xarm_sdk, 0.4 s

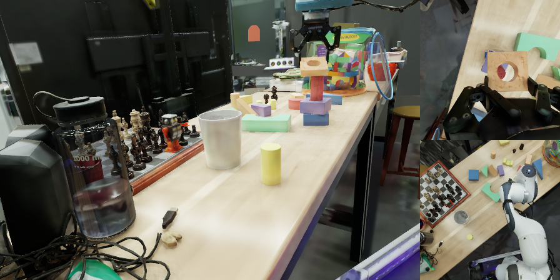R 486 -127 189, 2 2 -100, 71 71 3, 73. Camera -102 564 263, 84 -44 -32, -49 -86 -11
arm.set_servo_cartesian([485.9, -126.8, 188.8, 178.2, -0.2, 135.0])
arm.set_gripper_position(709)

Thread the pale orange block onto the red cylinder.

arm.set_servo_cartesian([482.7, -136.8, 189.4, 179.6, 0.0, 135.4])
arm.set_gripper_position(322)
